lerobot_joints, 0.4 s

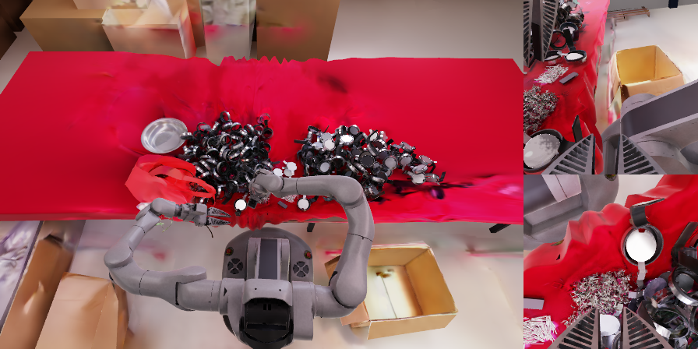R joints 20 -18 -116 -103 -1 -20 56, 546 66 137, 35 10 -93, 34 91 22, 22. L joints 51 82 64 -88 -45 -27 -61, 421 207 90, 10 -84 -54, -99 -4 -12, 23. Camera -147 3 1425, 53 3 -85, 5 -100 0
{"right_j1.pos": 20.1, "right_j2.pos": -17.6, "right_j3.pos": -116.2, "right_j4.pos": -102.8, "right_j5.pos": -0.6, "right_j6.pos": -19.6, "right_j7.pos": 56.4, "right_grip.pos": 19, "left_j1.pos": 51.2, "left_j2.pos": 81.9, "left_j3.pos": 64.2, "left_j4.pos": -87.7, "left_j5.pos": -45.3, "left_j6.pos": -27.0, "left_j7.pos": -60.8, "left_grip.pos": 19}

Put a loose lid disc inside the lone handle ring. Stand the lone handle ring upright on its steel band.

{"right_j1.pos": 21.1, "right_j2.pos": -19.4, "right_j3.pos": -116.4, "right_j4.pos": -105.0, "right_j5.pos": -0.3, "right_j6.pos": -20.3, "right_j7.pos": 56.8, "right_grip.pos": 20, "left_j1.pos": 51.2, "left_j2.pos": 81.9, "left_j3.pos": 64.2, "left_j4.pos": -87.7, "left_j5.pos": -45.3, "left_j6.pos": -27.0, "left_j7.pos": -60.8, "left_grip.pos": 20}
